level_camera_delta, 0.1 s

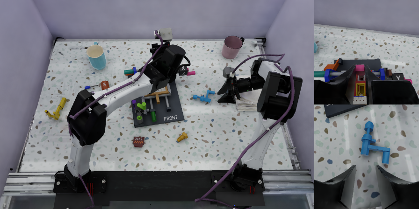R 279 900 536, -87 49 4, 11 10 99, 42. L 8 727 629, -16 29 94, 99 0 17, 16. Camera 949, 0 88 48, 100 0 0

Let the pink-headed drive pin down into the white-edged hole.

R497497501500502502501 L500498500500501500484
